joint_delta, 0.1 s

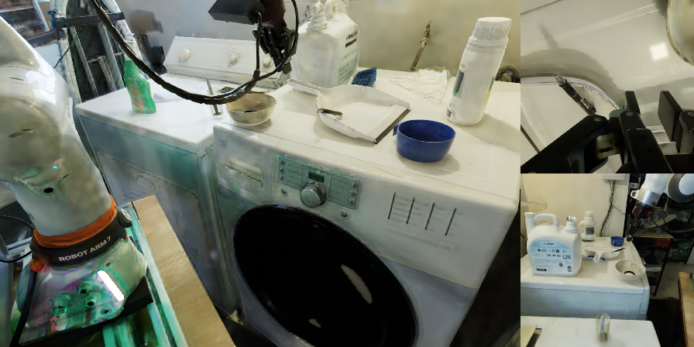R joints -3 -20 18 -143 4 141 6, 487 119 156, 28 2 -96, -8 100 0, 23. Camera 87 -485 347, 38 74 -56, 86 -50 -7

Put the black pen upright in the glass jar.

R553494367439586628224502
